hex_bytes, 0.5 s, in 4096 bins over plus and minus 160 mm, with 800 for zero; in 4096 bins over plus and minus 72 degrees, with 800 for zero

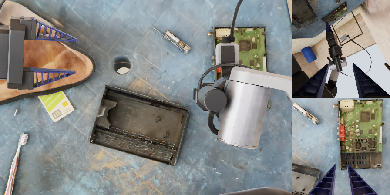R 161 998 207, 0 94 33, 100 -1 1, 27. L -131 787 231, 94 33 5, 12 -49 86, 56. Camera 1051, 0 98 20, 100 0 0

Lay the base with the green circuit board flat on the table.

86C7FB3DD800800800BB5800800800800800800721
